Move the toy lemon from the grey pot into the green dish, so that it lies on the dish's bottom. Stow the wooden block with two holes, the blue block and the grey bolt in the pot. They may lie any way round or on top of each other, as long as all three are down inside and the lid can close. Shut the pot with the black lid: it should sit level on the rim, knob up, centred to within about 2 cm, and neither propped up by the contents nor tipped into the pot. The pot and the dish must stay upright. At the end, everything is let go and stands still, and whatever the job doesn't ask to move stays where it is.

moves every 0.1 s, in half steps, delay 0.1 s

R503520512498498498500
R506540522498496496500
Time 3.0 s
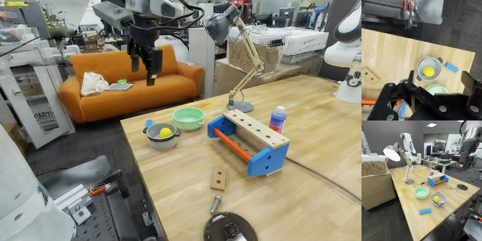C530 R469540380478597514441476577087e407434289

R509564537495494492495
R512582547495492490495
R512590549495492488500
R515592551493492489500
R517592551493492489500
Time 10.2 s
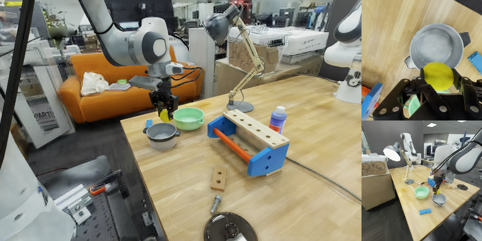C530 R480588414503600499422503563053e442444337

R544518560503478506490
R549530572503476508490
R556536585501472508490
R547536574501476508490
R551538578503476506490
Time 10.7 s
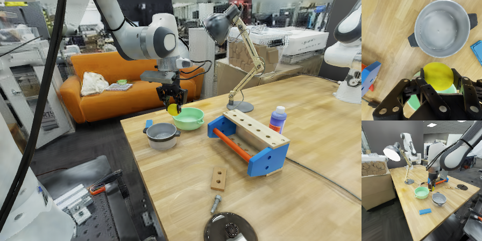C530 R488586423502600499415503553053e446447341

R549538576503476506490
R549536574503476506490
R544534568503478506490
R537532559503482506490
R531530549503484506490
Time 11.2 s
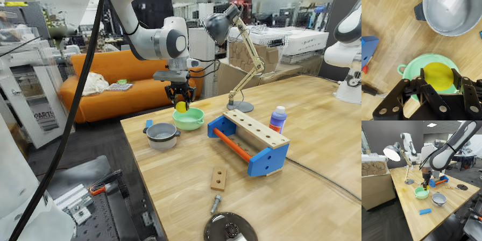C530 R496589434502600499410503544053e452455347

R524528542503486506490
R522526538503486506490
R517526533503488506490
R517526531503488506490
R515524529503488506490
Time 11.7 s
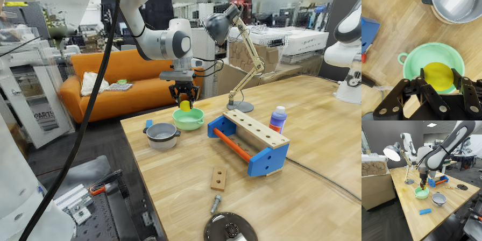C530 R500590439503600498408503540053e454459351

R515524529503488506490
R512524525503490506490
R510524521503490506490
R505522516505492506490
R503522514505492506490
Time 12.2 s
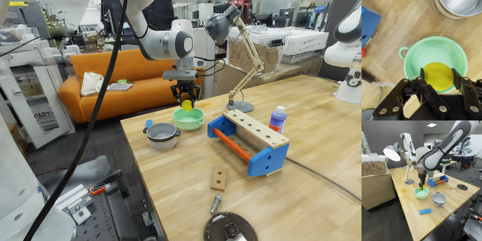C530 R502591441503600498407503537053e456461352

R501520512505494506490
R501520512505494506490
R503518510505494506490
R503514508502496504490
R503508508
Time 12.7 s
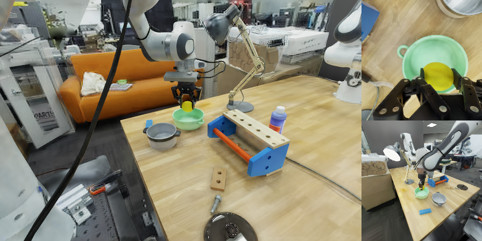C530 R502593442501600498406501535053e457463353

R501502506
R496498504
R496496502
R498498500
hold
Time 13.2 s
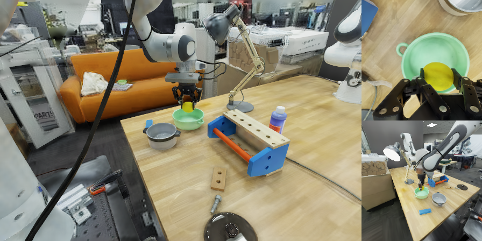C530 R503594443500600499406500534053e459464353

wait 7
R502520504
R503544510
R503568510
R505588510
R505582510
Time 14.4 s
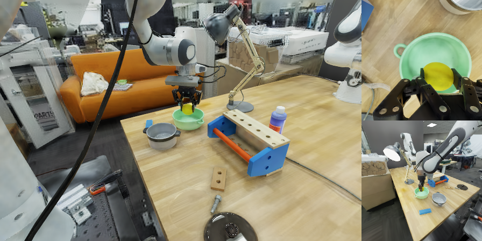C530 R502598443499600500406500534053e459466354

R507570509
R509546511
R509526513
R509512513
R509506511
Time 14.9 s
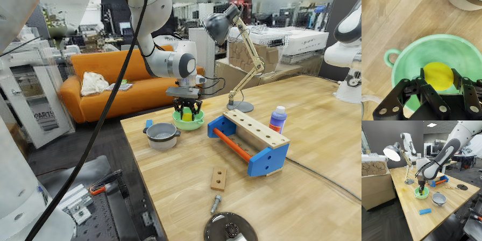C530 R502608443499600500406499535053e461472358

R509506509500500498527
R507506507500500498527
R507506505500500498527
R504506504498500498521
R502504502498500498512
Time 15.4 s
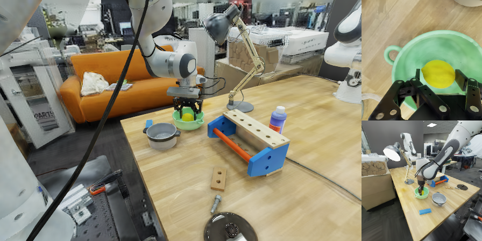C530 R503609444499600500406499535072e461473358

hold
hold
hold
hold
hold
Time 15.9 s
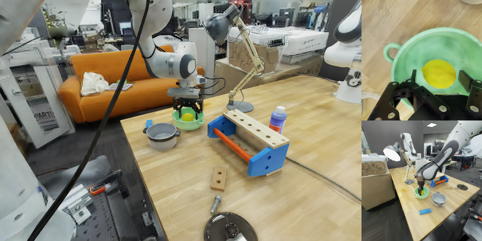C530 R503609445500600500406500534080e461474359

hold
hold
hold
R495472494
R493446489
